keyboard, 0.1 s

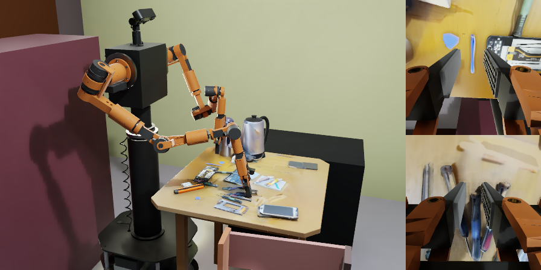R 214 870 1598, 26 96 -5, -19 1 -98, 19. L 83 796 1940, -5 100 2, -35 0 -94, 29. Camera 890, 0 34 94, 100 0 0

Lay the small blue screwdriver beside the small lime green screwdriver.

R> a1 z2
